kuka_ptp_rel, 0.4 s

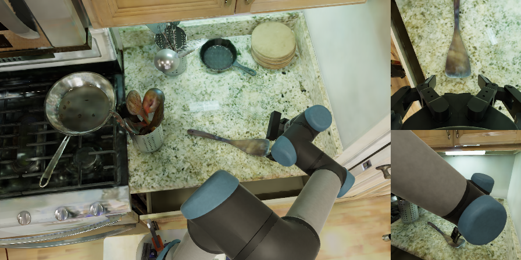R joints -230 -71 110 -121 -76 -119, 480 -265 83, 10 25 -96, 93 -37 0, 85. Camera 101 50 1227, 38 -4 -93, -12 -99 0

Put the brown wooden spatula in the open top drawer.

PTP_REL {A1 0.81, A2 1.93, A3 1.11, A4 -3.26, A5 0.11, A6 0.84}
GRIP(84.7)
